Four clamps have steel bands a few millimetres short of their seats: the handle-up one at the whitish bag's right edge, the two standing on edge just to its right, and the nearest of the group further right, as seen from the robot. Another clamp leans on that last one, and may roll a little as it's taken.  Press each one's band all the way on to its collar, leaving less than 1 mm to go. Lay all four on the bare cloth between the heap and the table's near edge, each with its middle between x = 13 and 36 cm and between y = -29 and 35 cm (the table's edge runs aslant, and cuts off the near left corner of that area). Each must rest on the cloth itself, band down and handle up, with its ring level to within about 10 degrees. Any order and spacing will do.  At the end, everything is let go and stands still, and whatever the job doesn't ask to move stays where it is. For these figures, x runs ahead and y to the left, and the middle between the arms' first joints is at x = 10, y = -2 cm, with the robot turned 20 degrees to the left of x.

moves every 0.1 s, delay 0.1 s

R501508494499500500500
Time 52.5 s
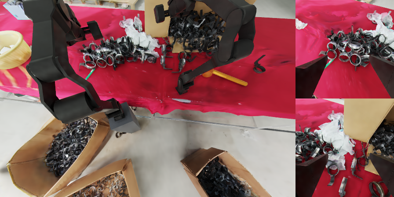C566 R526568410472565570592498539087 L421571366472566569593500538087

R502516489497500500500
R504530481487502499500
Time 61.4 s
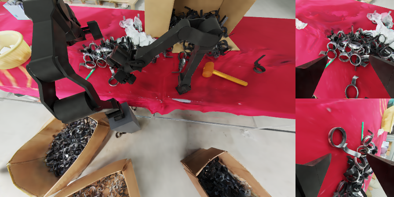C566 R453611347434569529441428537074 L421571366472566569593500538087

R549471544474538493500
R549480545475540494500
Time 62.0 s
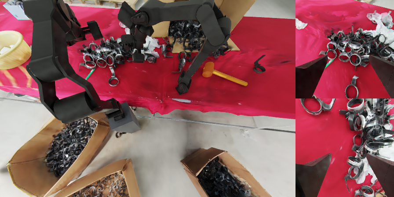C566 R482597374470590531495466594074 L421571366472566569593500538086

R548497547483544498494
R547500546484545499490
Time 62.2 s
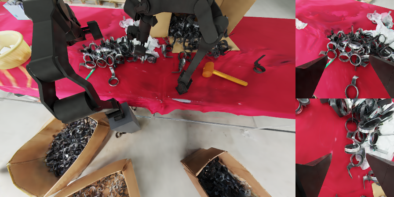C566 R492596384481594527524477594068 L421571366472566569593500538086

R548503547485545499500
R549507548485545499490
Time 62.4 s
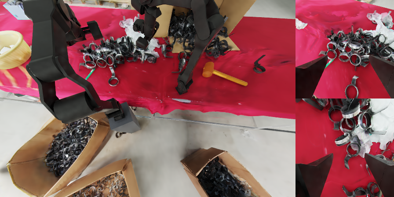C566 R504597396491598520559489580057 L421571366472566569593500538086

R549509549486545499500
R550513551488544500491
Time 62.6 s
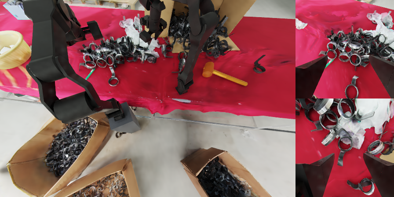C566 R511598403496599515576493565056 L421571366472566569593500538086

R550517550489542500500
R543522543491533500495
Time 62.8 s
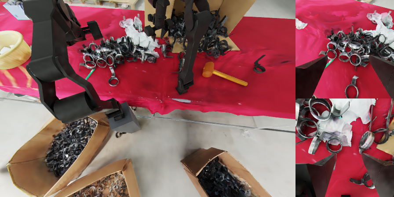C566 R522601413500600507592497539051 L421571366472566569593500538086

R537524536493526500500
R521523522495514500500
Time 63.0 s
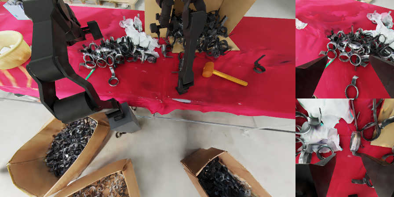C566 R530606421502600501598498518050 L421571366472566569593500538086

R510519512497507500500
R503511503
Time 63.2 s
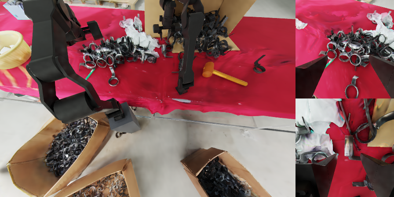C566 R534610425502600498600498509048 L421571366472566569593500538086

R501504501
hold
